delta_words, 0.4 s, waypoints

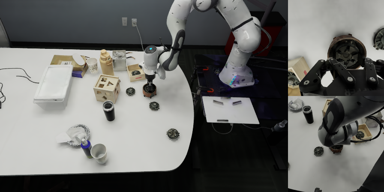R 43 1078 970, 0 100 0, -4 0 -100, 58. Camera 1140, 0 77 64, 100 0 0

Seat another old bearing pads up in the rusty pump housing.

R left 1 down 4 near 1 close 40
